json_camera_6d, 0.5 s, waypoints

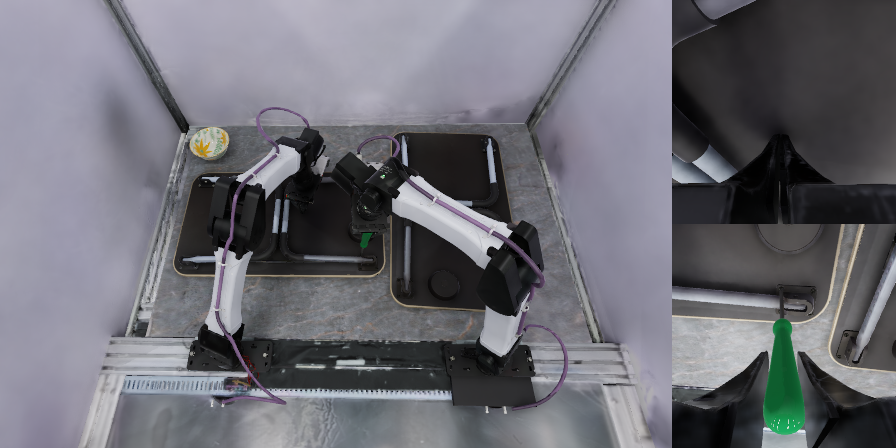R 71 17 873, -4 17 98, 100 -2 4, 21. L -95 -47 1075, 6 39 92, 93 32 -19, 0. Camera 944, -3 -47 -88
{"right": {"position": [0.071, 0.017, 0.873], "rotation": [-0.031, -0.985, 0.172, 0.999, -0.024, 0.041], "gripper": 0.021}, "left": {"position": [-0.095, -0.047, 1.075], "rotation": [0.366, -0.867, 0.339, 0.929, 0.316, -0.195], "gripper": 0.000}}

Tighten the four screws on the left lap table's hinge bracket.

{"right": {"position": [0.072, 0.029, 0.885], "rotation": [0.431, -0.885, 0.175, 0.897, 0.398, -0.193], "gripper": 0.000}, "left": {"position": [-0.095, -0.035, 1.096], "rotation": [0.367, -0.860, 0.355, 0.928, 0.314, -0.199], "gripper": 0.000}}
